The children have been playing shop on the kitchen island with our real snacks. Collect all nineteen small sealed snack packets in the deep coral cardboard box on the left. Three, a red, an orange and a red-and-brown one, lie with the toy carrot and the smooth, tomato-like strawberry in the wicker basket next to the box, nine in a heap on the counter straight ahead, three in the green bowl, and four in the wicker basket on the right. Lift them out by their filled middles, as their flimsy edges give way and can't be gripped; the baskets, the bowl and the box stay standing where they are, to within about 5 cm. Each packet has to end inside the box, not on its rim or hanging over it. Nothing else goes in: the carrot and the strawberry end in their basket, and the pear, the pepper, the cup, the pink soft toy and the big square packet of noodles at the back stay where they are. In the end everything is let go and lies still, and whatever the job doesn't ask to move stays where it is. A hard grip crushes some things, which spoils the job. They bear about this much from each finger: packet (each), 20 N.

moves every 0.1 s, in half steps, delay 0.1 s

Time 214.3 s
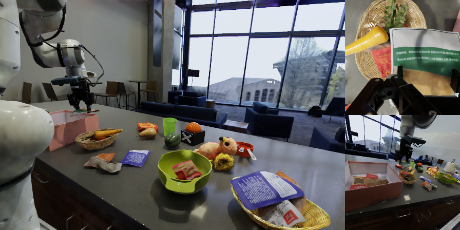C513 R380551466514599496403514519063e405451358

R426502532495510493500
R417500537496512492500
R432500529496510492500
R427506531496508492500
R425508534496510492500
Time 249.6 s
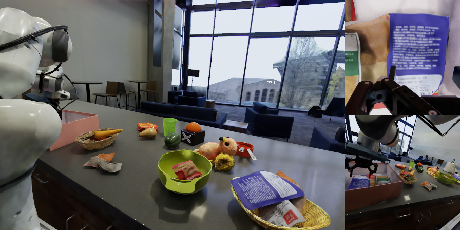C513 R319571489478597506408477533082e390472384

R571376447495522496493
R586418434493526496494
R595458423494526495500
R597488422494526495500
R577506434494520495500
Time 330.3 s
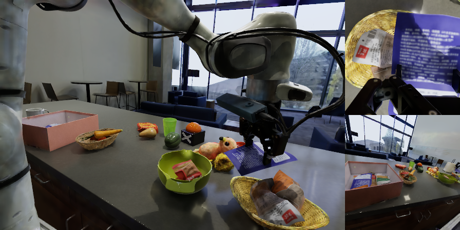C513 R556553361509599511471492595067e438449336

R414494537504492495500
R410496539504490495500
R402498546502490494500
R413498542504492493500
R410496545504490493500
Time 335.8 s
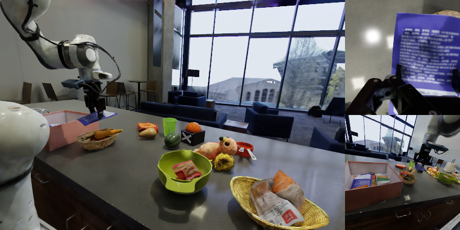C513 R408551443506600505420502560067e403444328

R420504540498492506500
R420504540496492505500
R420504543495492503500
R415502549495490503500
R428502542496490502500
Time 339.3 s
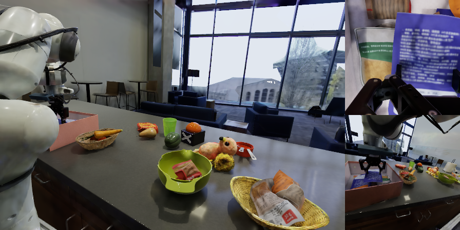C513 R336575484502600498406502534066e395473387

R484520507
R484518507
R485518508
R486516507
R486510507
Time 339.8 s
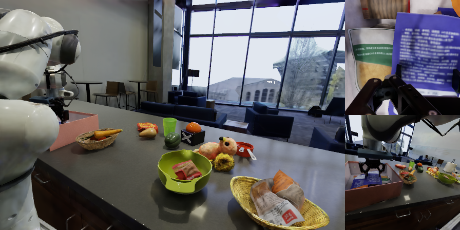C513 R335579484502600498406502534066e395475388

R486504507
R486502507
R486500507
R486500507
R488500505
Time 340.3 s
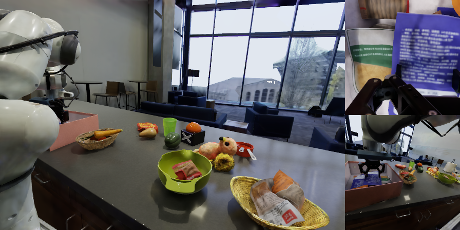C513 R334579484501600499406501533066e395475388

R493500505
R499502502
hold
hold
hold
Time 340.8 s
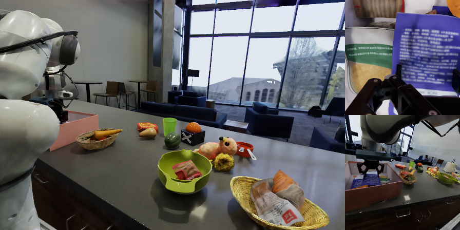C513 R333579485500600500406500533066e394476389

R501506498
R501512498
R500518497
R500520497
R501520496
R503522497
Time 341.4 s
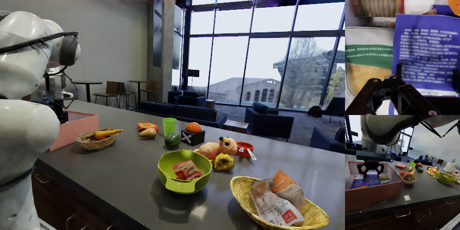C513 R333581485500600500406500533066e394476389

R500500500
R500500500
hold
hold
R500498500500500500516
R500498500500500500516
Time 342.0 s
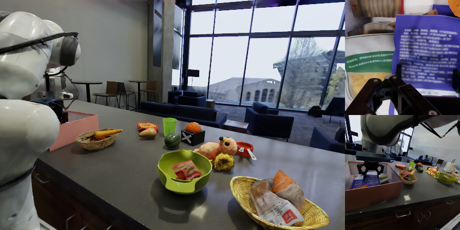C513 R333581485500600500406500533068e394476389

R500488500500500500514
R498480499500500500505
R501452496
R504428493
R517392480
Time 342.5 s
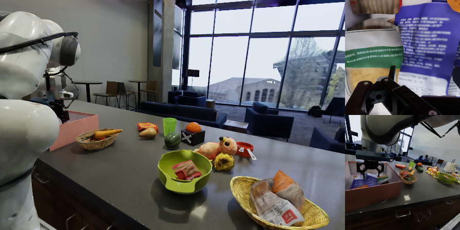C513 R333578487499600502406499534082e395474388

R528364466
R559364442493494499500
R586376423493490499500
R601418410493490499500
R606456401491490498500
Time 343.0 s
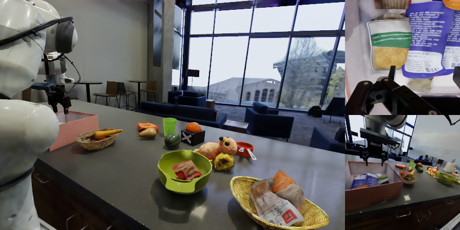C513 R342556485501600504405499532082e397465379

R602484397491490498500
R573498413493490499500
R568502416497490500500
R569502417497490500500
R578500414497490500500
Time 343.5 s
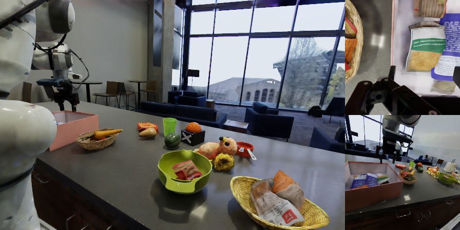C513 R357554475503600502404502528082e403456368

R566498425499492502500
R569496424499492502500
R573498423499492502500
R579498418500490500500
R568498429500492500500
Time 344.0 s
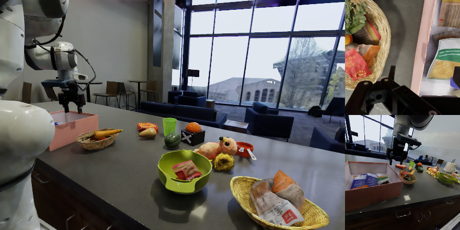C513 R370554467504600501403503524082e405451358

R569498427500492500500
R570498426500492500500
R578500422500492500500
R565500432500492500500
R568500429500492500500
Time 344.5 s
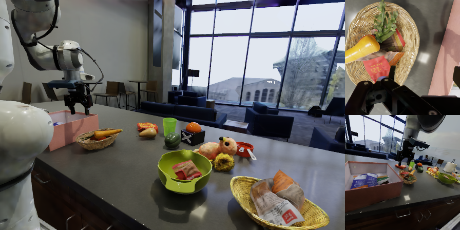C513 R384554458505600502402505521082e405447348

R569500427500492500500
R577502424500492500500
R562502432500492500500
R565502432500492500500
R566502430500492500500
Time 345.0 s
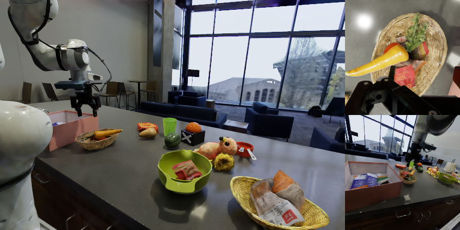C513 R397554450507600502402507518082e405445338

R574502427500492500500
R560502435502492501500
R562502435502492501500
R565502432502492501500
R573502428500490500500
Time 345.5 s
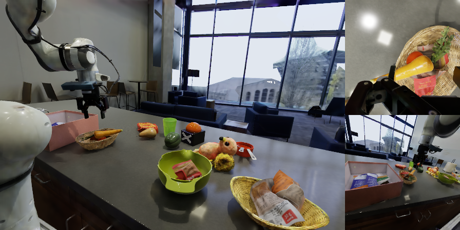C513 R409554442508600502401508514082e405444330

R558502437502492501500
R560502435502492501500
R562504435502492501500
R572504430500492500500
R559504439500492500500
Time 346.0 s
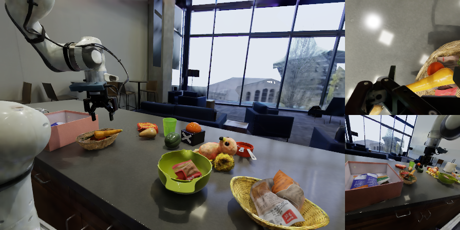C513 R423554434508600502401508510082e405444322

R561504439501492498500
R565504437503490497500
R575504432501490496500
R563502441501492496500
R567502439501492496500
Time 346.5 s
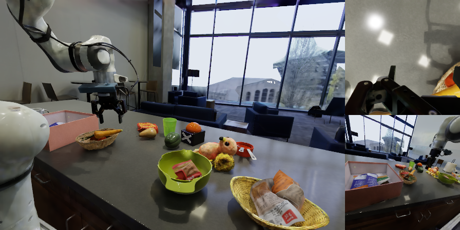C513 R435554426508600502401507508082e404444316

R570502438500490494500
R581504432501488493500
R564504442501490493500
R566504440500490494500
R567504439500490494500
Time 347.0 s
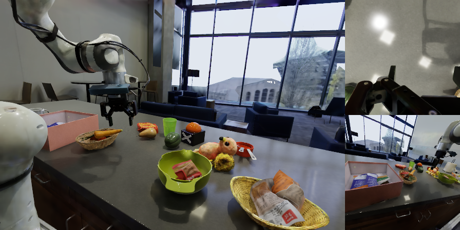C513 R447554418509600503400509504082e404445312

R577504434500490494500
R564504442500490494500
R564502442500490494500
R567502442501490493500
R575502435501490493500
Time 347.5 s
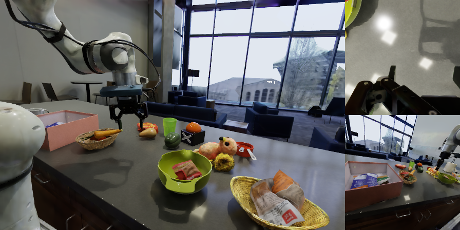C513 R460554410510599503400510501082e404445309

R560504444500490494500
R562504442500490494500
R564502442500490494500
R573502438500488494500
R558502447500490494500
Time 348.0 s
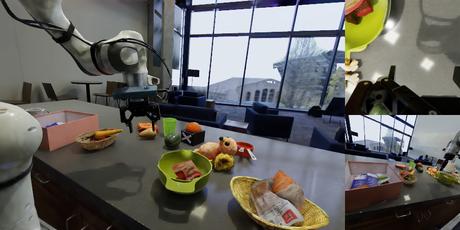C513 R474554402511599504401512497082e404446307

R561502446500490494500
R563502446498490493500
R574502442498490493500
R561502449498490496500
R565502450498490496500
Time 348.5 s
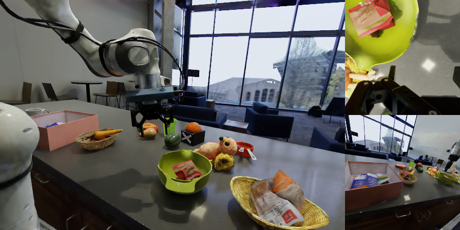C513 R486554393513599505401514494082e405446306

R572502451497490495500
R583502447497490495500
R570502457495490496500
R571502455495490496500
R577500455494490495500
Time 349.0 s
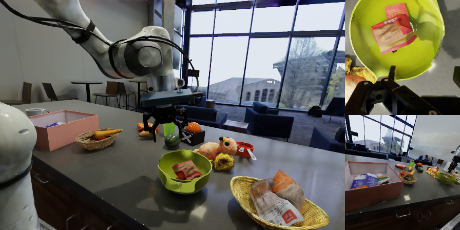C513 R498554385514599506402515490082e407446307

R585500449494490495500
R572500458495490496500
R574500455495490496500
R577502455495490496500
R584500450495490496500
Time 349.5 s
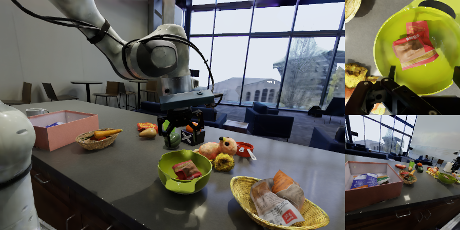C513 R511554377516599506402516486082e410445310

R569502458495492496500
R572502458495492496500
R573502460497490497500
R583500454497490497500
R566500464498492499500
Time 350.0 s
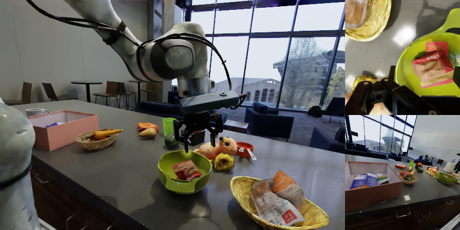C513 R524554368518598505403519482082e415445314

R569502464498492499500
R572502467500490500500
R582502462500490500500
R567502470500492500500
R571506471498492499500
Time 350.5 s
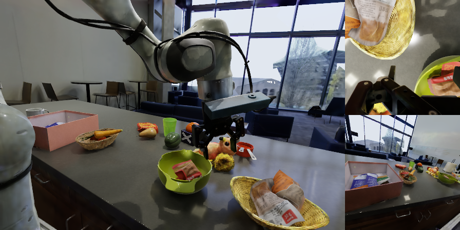C513 R537554359519598505404520479082e421445320

R573510472498490499500
R577512471498490499500
R569510474498492499500
R561516480498492499500
R552520488500494500500
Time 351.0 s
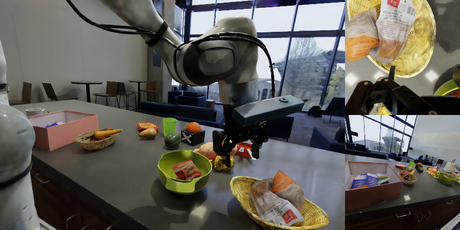C513 R549555353520598505405521476082e428446328

R545524490500494500500
R539524491
R533520491
R529518493
R525514495
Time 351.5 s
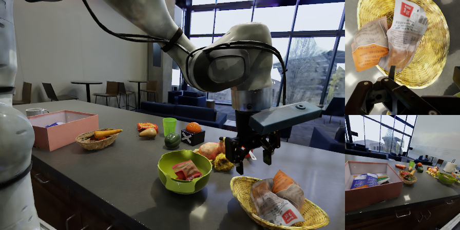C513 R555558351521598505406521474082e433448334

R522514495
R519514495
R518514497
R514512499
R509510502
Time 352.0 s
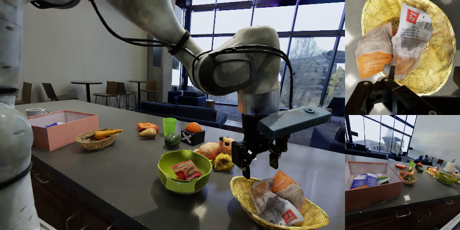C513 R558560349521598504406521474082e436449337

R505508507
R502506507
R501504508504496501500
R501504508504496501500
R500504506
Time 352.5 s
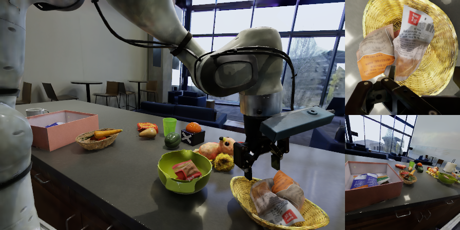C513 R559560349521598505406521473082e437449338

R499504504
hold
hold
hold
hold
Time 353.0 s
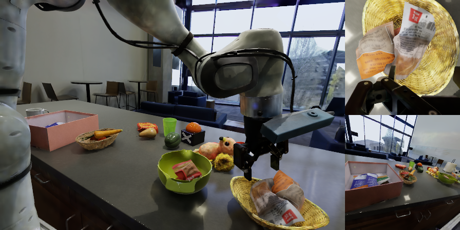C513 R559561349521598506406521473082e437450338

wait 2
R504510493501512490494
R506522487501524480494
R507534482503534471495
R500546482504540470500
R495546488505532475500
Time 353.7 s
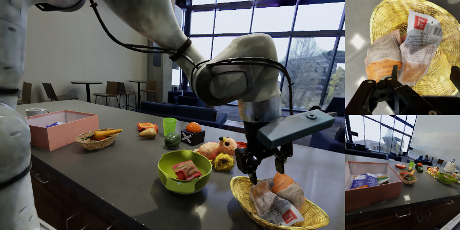C513 R563563347533594503407533485076e438450339

R494540495504522483500
R494532500503514490500
R497526503504510493500
R499522504504510493500
R499522502502508494500
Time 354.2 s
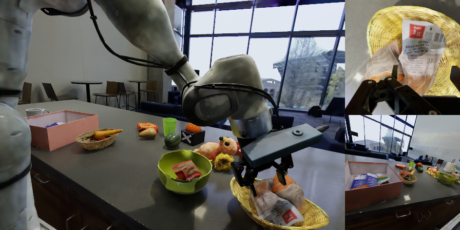C513 R563569346540592501409540494076e440451342

R498522499502506494500
R497520497501506496500
R495514496
R493508499
R492504501
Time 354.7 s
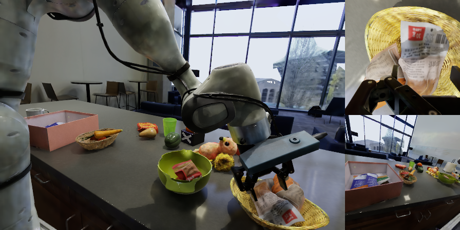C513 R564572345542591500409542497076e442452344

R493500502
R493500502
R493500502
R490502502
R490502502
R493500502
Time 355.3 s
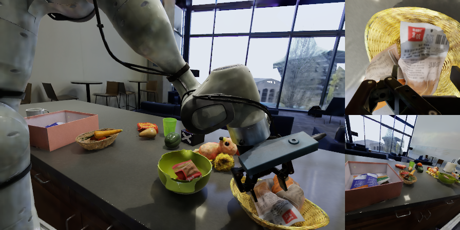C513 R564573345542591500410542497076e442453344

R495496503
R496494502
R497494503
R497496503
hold
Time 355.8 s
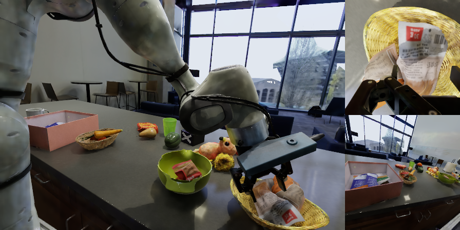C513 R564572345543590500410543497076e441452344

hold
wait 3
R503506500
R506512500502502501500
R508516499502504501500
R511520496499506502500
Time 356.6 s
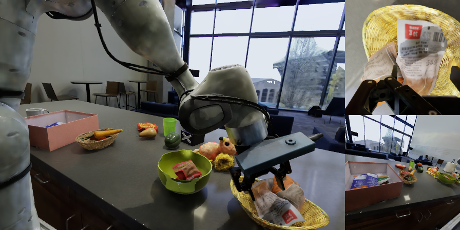C513 R563573346542591502409542499076e441452344

R516524493497506500500
R518522494
R521524494
R525522495497504500500
R529524493
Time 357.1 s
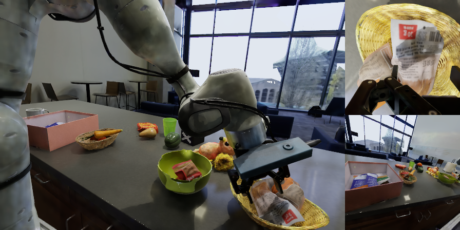C513 R563575346541591501409541501076e443453345

R532524493496504499500
R532524493496504499500
R532526493496504499500
R534526494496504499500
R534526494496504499500
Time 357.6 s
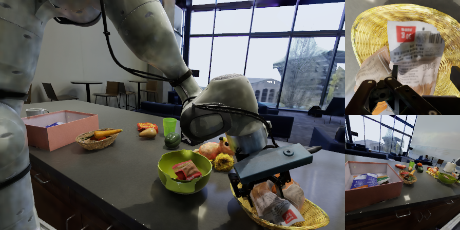C513 R564578346541591500409541504076e445455346

R535526493496504499500
R532522493
R531522494
R531524494
R531526494
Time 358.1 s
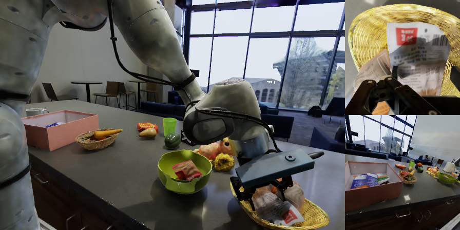C513 R565581346540591499409540505076e448457348

R531528494
R529524493
R525520492
R522518492
R521516494
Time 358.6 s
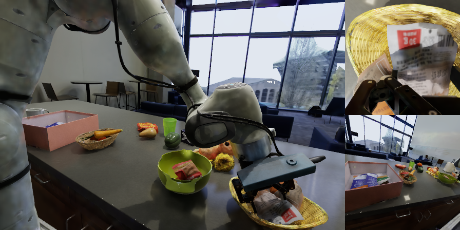C513 R567583346541591499409541506076e450458349

R519516495
R519514495
R518512494
R514508496
R510504498
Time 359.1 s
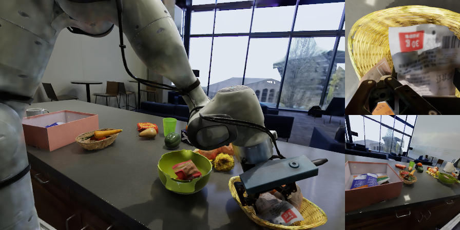C513 R569585345541591498409541505076e451459350

R504498501
R502496501
R499494502
R497496500
R496496499
R494496500
R494496500
R494496500
R494496500
R494496500
R494498500
R494498500
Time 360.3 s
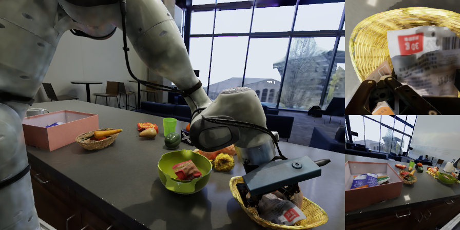C513 R570585345541591498409541504076e452460350

R494500500
R493502499
R493502499
R496502499
hold
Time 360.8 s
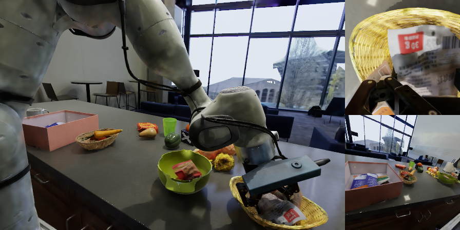C513 R569585345541591498409541505076e452460350

hold
R499502502500500500493
R499502502500500500493
R500502500500500500495
hold
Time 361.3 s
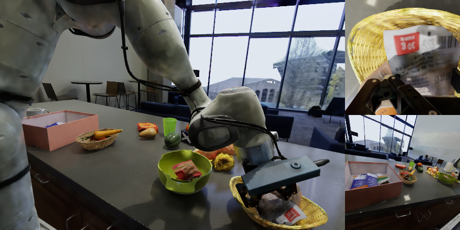C513 R569585345541591498409541504069e452460350

hold
hold
R501498498500500500505
R503498500500500500505
hold
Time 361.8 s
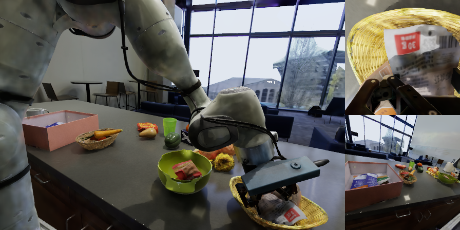C513 R569585345541591498409541505075e452460350

R502500501
R502500501500500500494
R502500501500500500494
R502500501500500500495
hold
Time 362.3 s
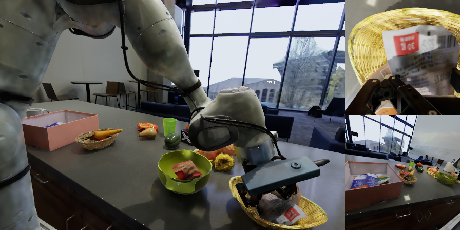C513 R569585345541591498409541505069e452460350

hold
hold
R501500498500500500505
R501500498500500500505
R501500498500500500505
hold
